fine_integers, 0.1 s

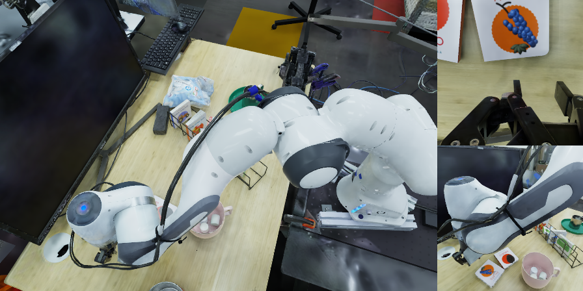R 672 396 69, 11 1 -99, -3 100 1, 44. Camera 319 494 972, 17 -49 -85, -95 -32 0
67208,39555,6867,-432,30321,135,4442

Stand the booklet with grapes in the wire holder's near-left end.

67533,39886,6822,-2252,30166,53,4437
